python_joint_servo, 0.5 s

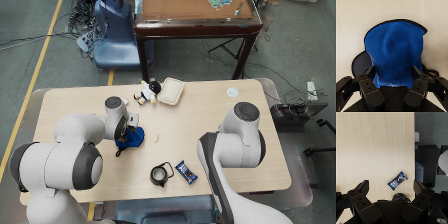R joints 0 -41 1 -153 0 113 45, 335 -241 318, 2 0 -100, -100 -2 -2, 85. L joints -1 16 -4 -138 3 154 44, 494 208 58, 0 0 -100, -99 10 0, 70. Camera 35 -40 1173, 47 2 -88, 4 -100 0
right.servo_j([0.003, -0.714, 0.020, -2.666, 0.008, 1.973, 0.784])
right.gripper.move(0.085)
left.servo_j([-0.016, 0.286, -0.071, -2.409, 0.050, 2.693, 0.764])
left.gripper.move(0.070)

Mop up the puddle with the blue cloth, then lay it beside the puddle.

left.servo_j([-0.080, 0.330, -0.074, -2.392, 0.065, 2.719, 0.684])
